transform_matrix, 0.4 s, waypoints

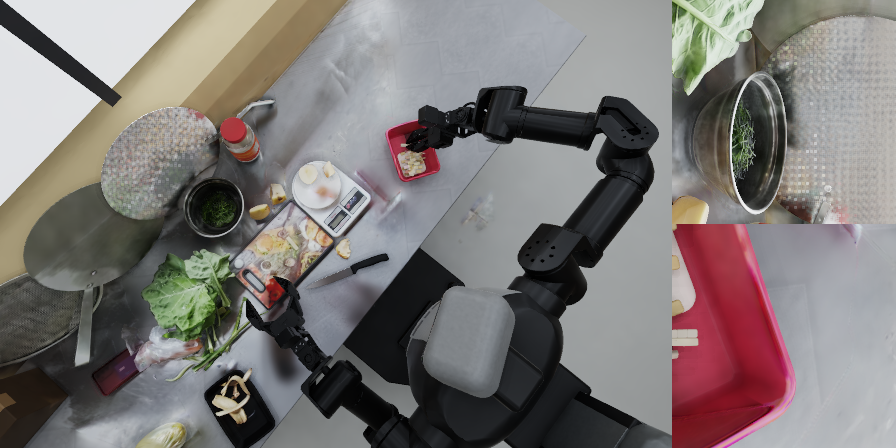R 416 -420 46, 41 29 -86, 58 -82 0, 9. L 483 217 144, 95 -16 -26, -17 -99 0, 92. Camera 341 45 1191, 8 -10 -99, -77 -63 0
right matrix: 0.705 0.577 0.412 0.416 0.500 -0.817 0.288 -0.420 0.503 0.003 -0.864 0.046; gripper: 0.009
left matrix: 0.253 -0.166 0.953 0.483 -0.042 -0.986 -0.160 0.217 0.967 0.000 -0.256 0.144; gripper: 0.092

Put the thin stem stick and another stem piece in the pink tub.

right matrix: 0.707 0.576 0.410 0.415 0.499 -0.817 0.288 -0.420 0.501 0.001 -0.866 0.052; gripper: 0.023
